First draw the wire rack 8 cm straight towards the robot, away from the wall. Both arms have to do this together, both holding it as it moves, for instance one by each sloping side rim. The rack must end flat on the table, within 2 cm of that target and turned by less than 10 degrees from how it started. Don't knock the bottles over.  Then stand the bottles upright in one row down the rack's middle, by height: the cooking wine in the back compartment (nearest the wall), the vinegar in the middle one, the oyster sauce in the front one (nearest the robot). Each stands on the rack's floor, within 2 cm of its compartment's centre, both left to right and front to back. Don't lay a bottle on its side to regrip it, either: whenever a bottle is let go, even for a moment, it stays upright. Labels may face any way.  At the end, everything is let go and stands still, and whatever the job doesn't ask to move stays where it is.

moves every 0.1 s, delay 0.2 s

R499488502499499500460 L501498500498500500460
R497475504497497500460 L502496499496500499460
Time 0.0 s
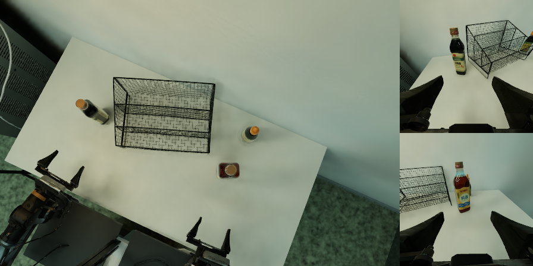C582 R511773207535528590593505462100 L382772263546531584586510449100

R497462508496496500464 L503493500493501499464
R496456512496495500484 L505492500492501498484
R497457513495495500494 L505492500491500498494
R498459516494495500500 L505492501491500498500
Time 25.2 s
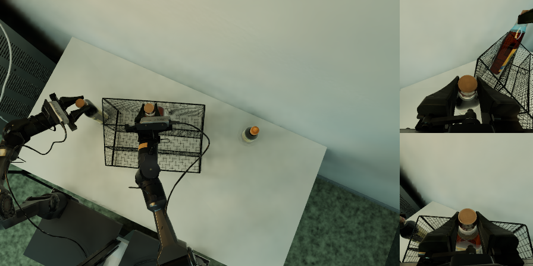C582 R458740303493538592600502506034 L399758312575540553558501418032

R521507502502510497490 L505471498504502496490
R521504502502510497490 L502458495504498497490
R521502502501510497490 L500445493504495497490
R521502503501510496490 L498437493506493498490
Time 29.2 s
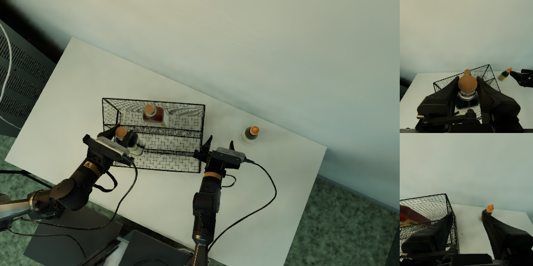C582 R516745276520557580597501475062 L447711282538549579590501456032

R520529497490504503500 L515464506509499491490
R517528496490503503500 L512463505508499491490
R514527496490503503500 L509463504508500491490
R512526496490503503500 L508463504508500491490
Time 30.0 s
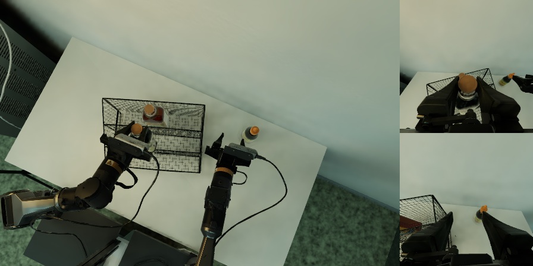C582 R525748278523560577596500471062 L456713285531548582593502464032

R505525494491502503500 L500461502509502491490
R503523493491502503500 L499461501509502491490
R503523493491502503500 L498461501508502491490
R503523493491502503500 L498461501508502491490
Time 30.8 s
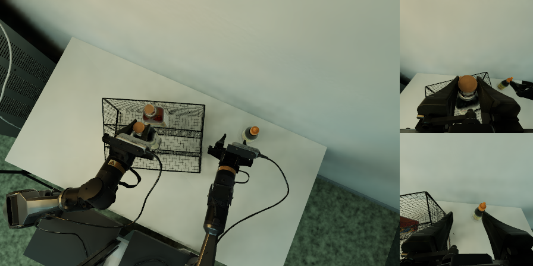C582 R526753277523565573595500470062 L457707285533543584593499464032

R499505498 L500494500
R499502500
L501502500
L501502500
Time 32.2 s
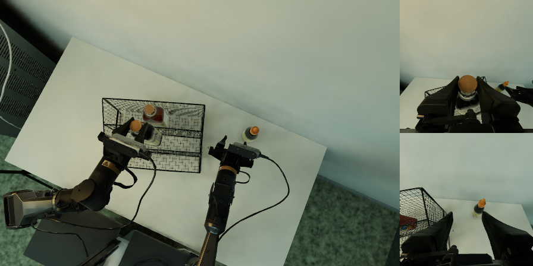C582 R527754277523567571595500470062 L457703285536540584593497462032

R538518505496505502500 L497525500
R528513506497504502500 L496518501
R524516511497503502500 L495521501
R522519517497503502500 L495526501502498499490
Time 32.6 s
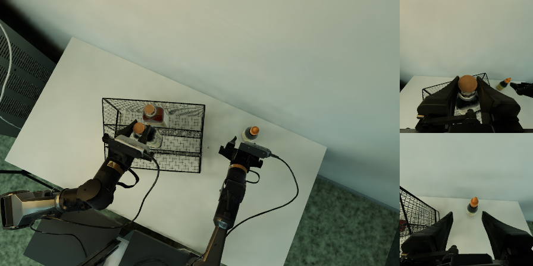C582 R538761277525571566594499466062 L457712285535542584592499462032

R518516516498503502500 L494521501502498499490
R516519518 L495526501501497499490
R516521521 L494529501
R514516519 L494522500
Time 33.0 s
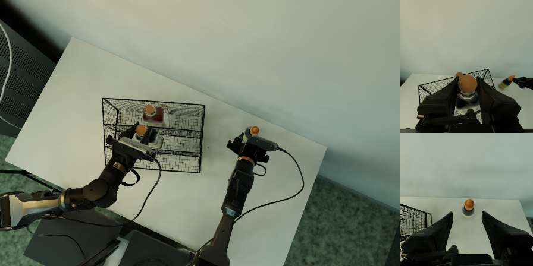C582 R543769282524575562593499464062 L457722285535542584593499462032

R513516521503501500500 L494527501502498499490
R513515524504501499500 L493530501502497500490
R511509520504501499500 L493522501502497500490
R509506516503501500500 L492524501502496500490
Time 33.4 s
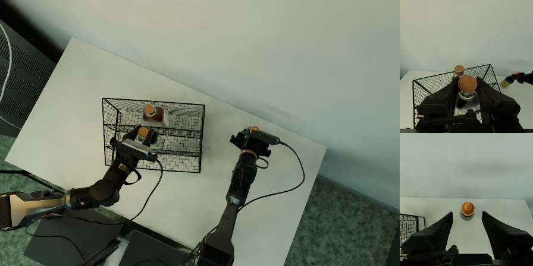C582 R547778288524576561593500463062 L456733285534542584593498463032

R507502514503501500500 L492528502503496500490
R506498511504500499500 L492530503503496500490
R505495507503501499500 L492529503503496501490
R504493505503501500460 L493522503503496501490
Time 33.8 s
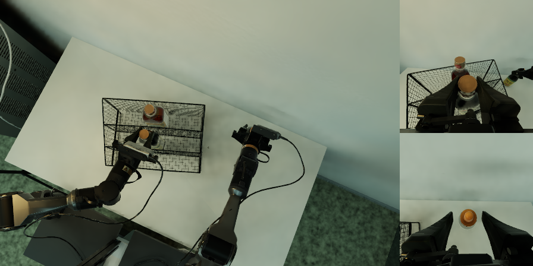C582 R548782291524576561593500463062 L456743285534541585593497463032

R503492504503501500460 L493515503503496501490
R503493503503500500460 L492510504503496501490
R503494503503500500470 L492509504503496501490
R503494503502500500470 L492509504502496501530
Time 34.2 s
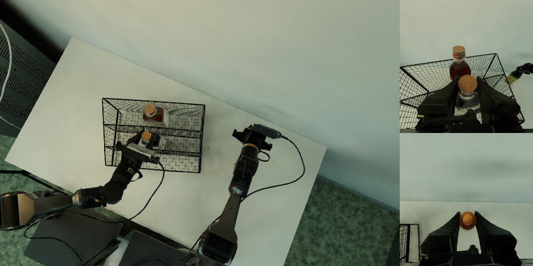C582 R549781292525575561593500463030 L456747284535540585593497463032

R502494503502500499470 L491509504502495502530
R501494503 L490508500501496503525
R501495502 L487509497500495503506
R502484505505500498490 L484507491500496504500
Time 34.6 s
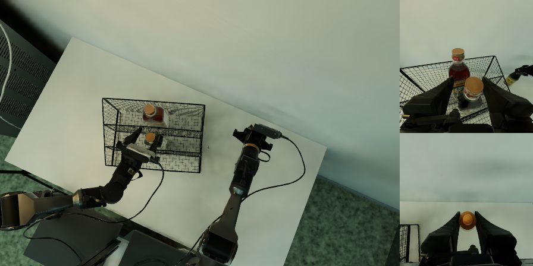C582 R549782292524575561593500463030 L457746285537537585592496462060

R503473507508500497490 L481505488500496504500
R497462501507500497490 L477503486499496505500
R491451494506499497490 L475503486499496506500
R488449491505499498490 L476506489498495507500
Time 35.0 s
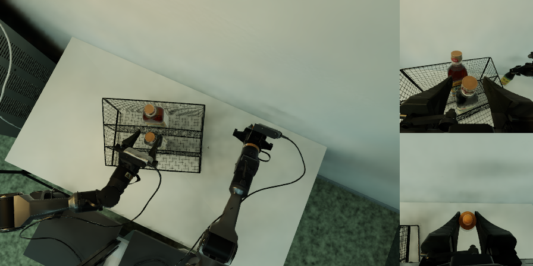C582 R549780292525574563593500463030 L456741280540535585591494459061

R483452486503498499490 L474507492498496508500
R478458482 L471507494497497508500
R474460480500497500490 L469505494497497508500
R471460479501497500490 L468506497496498508500
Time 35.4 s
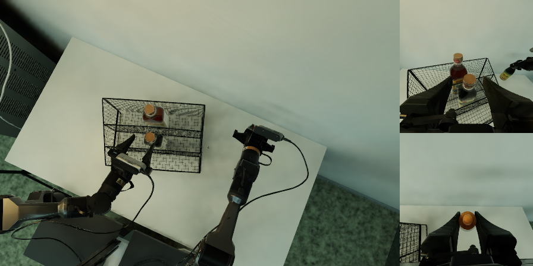C582 R546766288526571565593500463030 L452736276542536583590494457061

R471460479501496500490 L468509499496498509500
R471462478501497500490 L468511501496498509500
R469464478501497500490 L468513503496498509500
R467465478501496500490 L467514506496498508500
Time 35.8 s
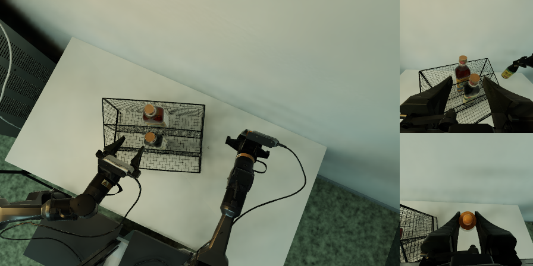C582 R539755282523572566594500467030 L445731274544537582589495455061

R467467478500496499490 L468515507496499508500
R466468478500496499490 L468516508496499508500
R465470477500496499490 L469517509496498508500
R465471477500496500490 L470519509495498508500
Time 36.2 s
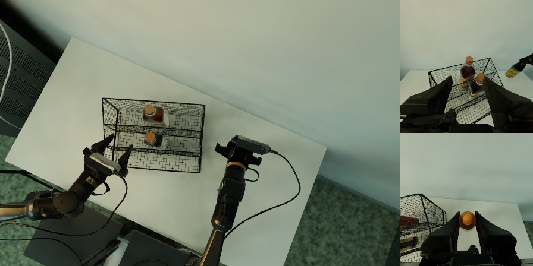C582 R527744275519572567596501471030 L436728276546539580588495452061

R463474478500496500490 L470520510495498508500
R462477480500496500490 L470520510495498508500
R461478481500496499490 L471521510496498507500
R460482483500495499490 L471522510496498507500
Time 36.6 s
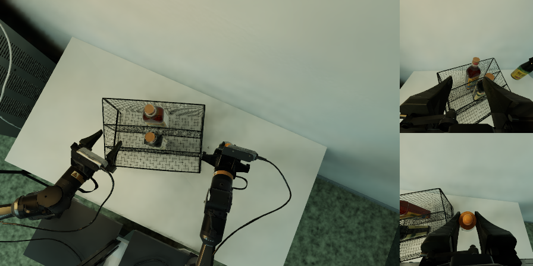C582 R515737269515573567597502476030 L428726279546540579587496451061

R458485484500495499490 L472523511495497507500
R458487486500495499490 L473523511495497507500
R457490488500495500490 L474523512495497506500
R457493491500495500490 L474524512495497506500
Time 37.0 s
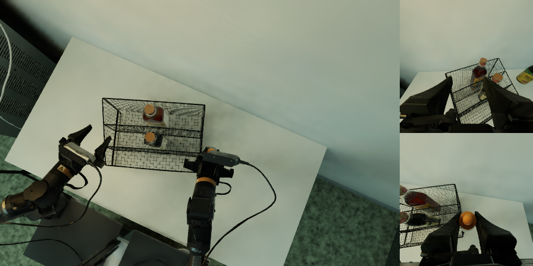C582 R503734266512573567598501481030 L421726282546539580587497451061

R457494492500496500490 L474524512495497505500
R457493494501496499490 L475525512495497505500
R457493496501496499490 L476526512495497504500
R458492499502496499490 L477527512495497504500
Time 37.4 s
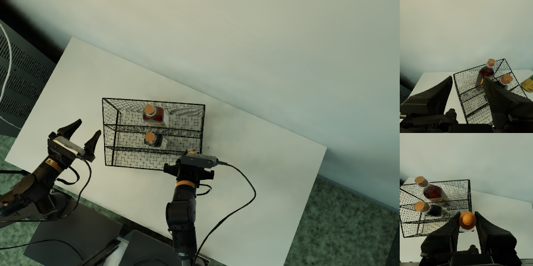C582 R488734264507575566599502488030 L413725287545538581588499452061

R458494501501497499490 L477527512495496504500
R458496502501497499490 L478528513495495503500
R461497502 L479528512495495503500
R474496501 L485527508494496502500
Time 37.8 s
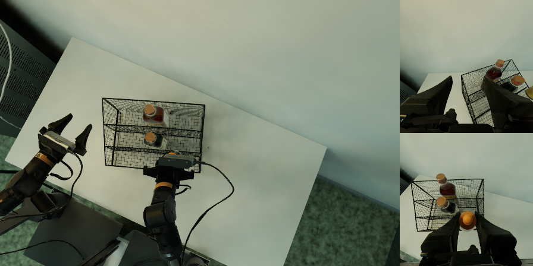C582 R473733264503575567600502493030 L406726291542536583589501455061

R479496501501500499490 L488527506494497502500
R482495501 L490527505494497502500
R483495501 L490527505494497502500
R485496501 L491527505493497502500
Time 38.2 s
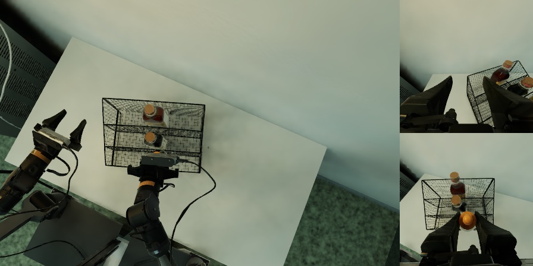C582 R464733264502575566600502494030 L402727294540534585590501457061

R488496501 L492526504493498502500
R491495501 L494526503492498502500
R493495500 L494527502492498502500
R493495500 L495526502492498501500
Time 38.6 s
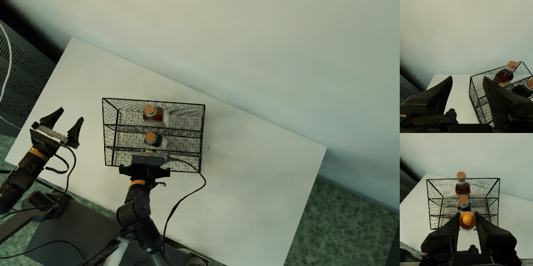C582 R459734265502575566600502495030 L400727296539533586591503458061

R493495500501500498490 L495527502492497501500
R494495500 L495526502492498501500
R497495500 L496526501492498501500
R500496500 L497526500492498502500
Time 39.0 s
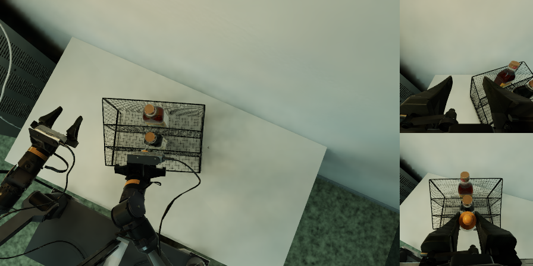C582 R456733265502575566600502495030 L399728296538533586591502459061

R502495500 L498526499492498501500
R502495499 L498526499492498501500
R502495499 L498526500492498502500
R502495499 L498521500493499502500
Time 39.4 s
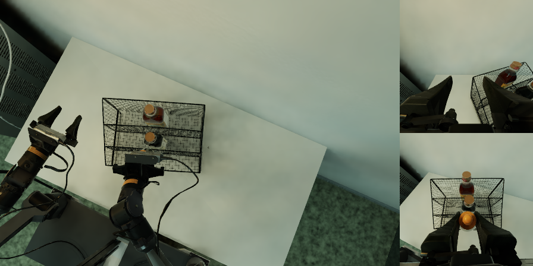C582 R455734265502575566600502495030 L398729297538533586591502459061

R502496500 L499515500495499501500
R502497500 L499511500496499501500
R501498500 L500507501
L499503501
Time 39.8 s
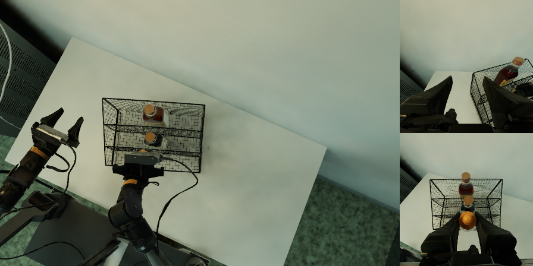C582 R456733265503575567600501495030 L398733296537538585592500460061

hold
hold
hold
R499506498
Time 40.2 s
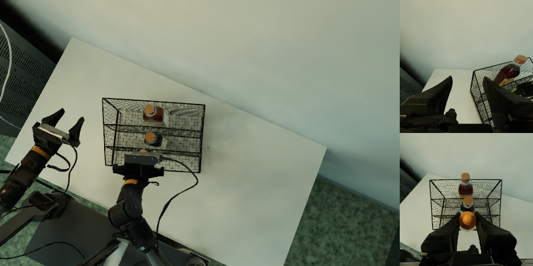C582 R456733265503574567600500495030 L398734296536539585592500460061

R498512497
R498525498
R498533500
R498540501
R498542501
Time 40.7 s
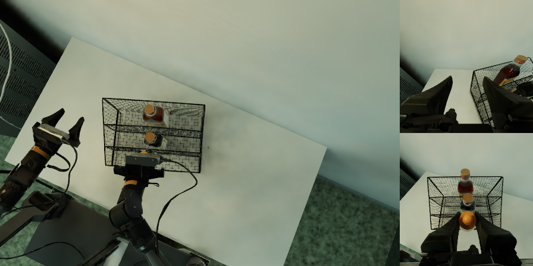C582 R456739264504575566600500494030 L398734296536539585592500460061

R498543501
R498542501
R498542500
R499543500
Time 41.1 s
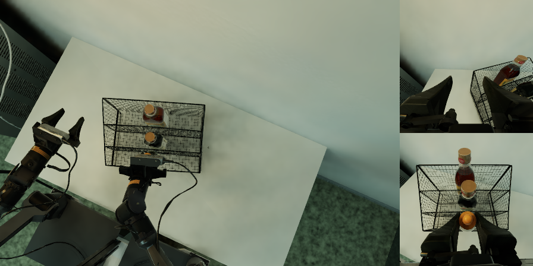C582 R456754264505575566600500493030 L398734296536539585592500460061

R499541500
R499539501
R499531501
R500525500498500500490
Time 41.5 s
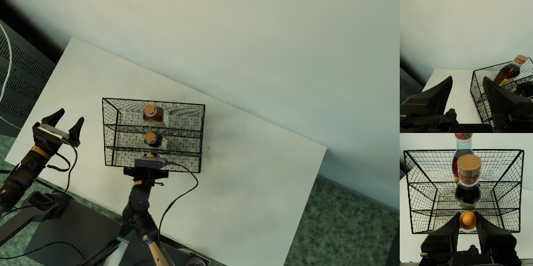C582 R456766264504574568600501494030 L398734296536539585592500460061

R501518499
R501515499
R502512499498500499532
R503510499499500499532
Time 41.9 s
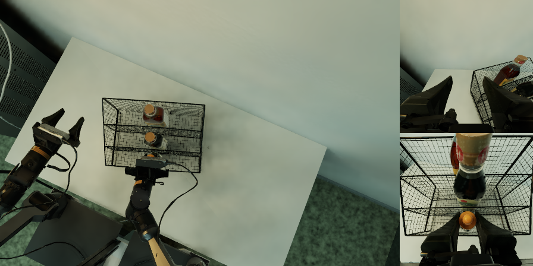C582 R455770265503574568600501494030 L398734296536539585592500460061

R503504494499500499527
R504501488498501498507
R504495478497501498500
R505492469496501497500
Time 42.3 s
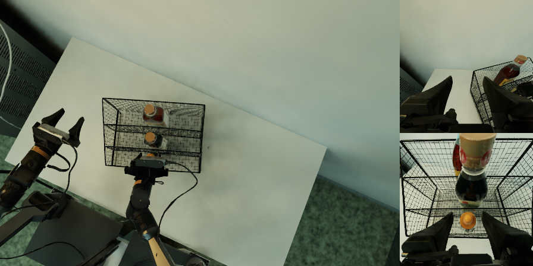C582 R454767265501571570600503496061 L398734296536539585592500460061

R505490460495501497500
R505489455495500496500
R506498466495500496500
R507508479494501496500
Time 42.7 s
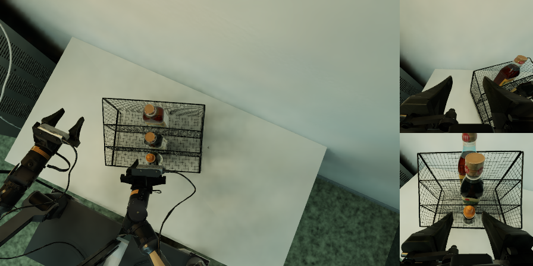C582 R453759256500570571600503497061 L398734296536539585592500460061

R507515489494501497500
R506517492494501497500
R506516492494501497500
R506516493495502497500
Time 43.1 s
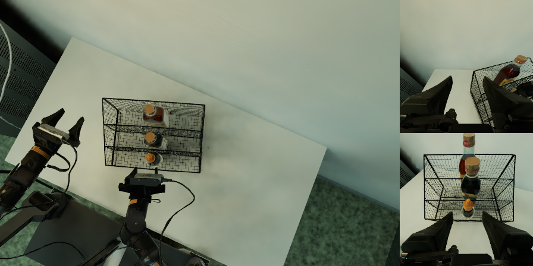C582 R453757253501570571600502498061 L398734296536539585592500460061

R505513494496502497500
R503509496497501498500
R501506498
R500504500
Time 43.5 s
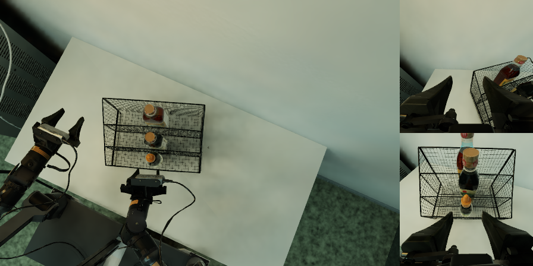C582 R455760251503573568600499496061 L398734296536539585592500460061

R500503500
hold
hold
hold
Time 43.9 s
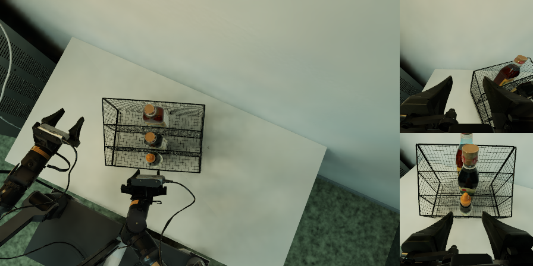C582 R455761251503573568600499496061 L398734296536539585592500460061

hold
hold
hold
hold
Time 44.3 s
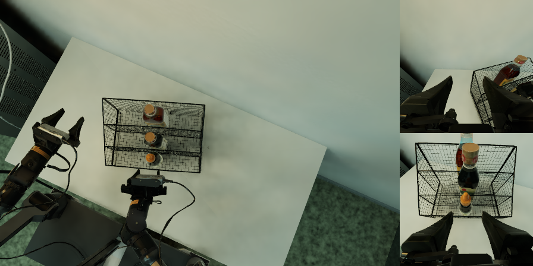C582 R455761251503574568600499496061 L398734296536539585592500460061

hold
hold
hold
hold
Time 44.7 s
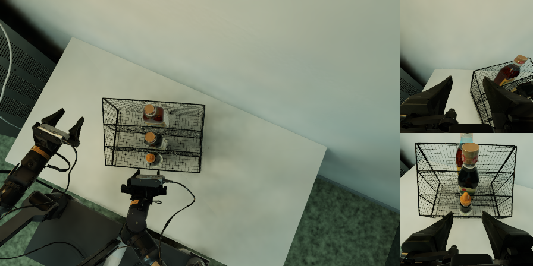C582 R455761251503574568600499496061 L398734296536539585592500460061

hold
hold
hold
hold
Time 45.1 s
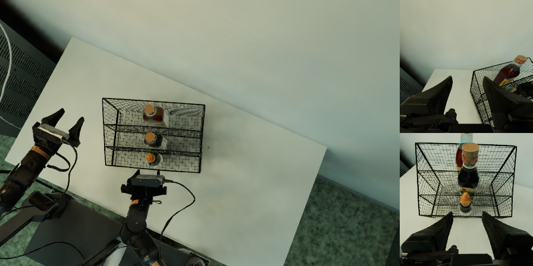C582 R455761251503574568600499496061 L398734296536539585592500460061

done
